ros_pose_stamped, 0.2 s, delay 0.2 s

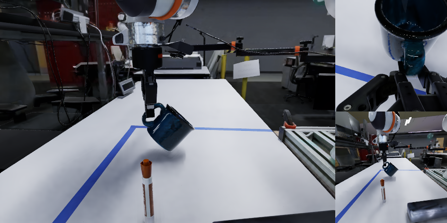R 480 -100 130, 0 0 -100, -30 95 0, 25. Camera 367 433 293, 12 -95 -29, -99 -11 -2
pose: {position: {x: 0.4796, y: -0.0997, z: 0.1299}, orientation: {x: -0.154, y: 0.988, z: -0.001, w: 0.002}}
gripper: {position: 0.0254}

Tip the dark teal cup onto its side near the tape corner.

pose: {position: {x: 0.5104, y: -0.1311, z: 0.1471}, orientation: {x: -0.203, y: 0.964, z: 0.038, w: 0.170}}
gripper: {position: 0.0004}
